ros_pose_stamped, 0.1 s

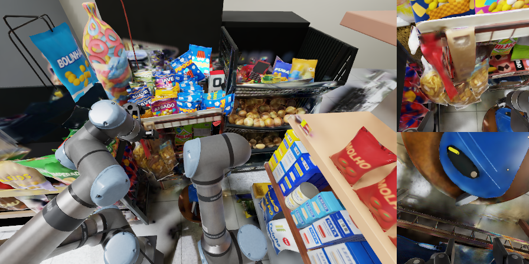R 460 -18 363, 18 8 -98, -38 92 0, 48. L 372 178 878, 48 0 -88, 0 -100 0, 88. Camera -93 -39 1404, 68 -4 -73, -6 -100 -1
right_pose: {position: {x: 0.4597, y: -0.0177, z: 0.3627}, orientation: {x: -0.193, y: 0.976, z: 0.020, w: 0.095}}
right_gripper: {position: 0.0475}
left_pose: {position: {x: 0.3722, y: 0.1781, z: 0.8778}, orientation: {x: -0.969, y: 0.000, z: -0.246, w: 0.001}}
left_gripper: {position: 0.0876}

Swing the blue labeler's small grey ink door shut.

right_pose: {position: {x: 0.4590, y: -0.0176, z: 0.3387}, orientation: {x: -0.193, y: 0.977, z: 0.019, w: 0.095}}
right_gripper: {position: 0.0064}
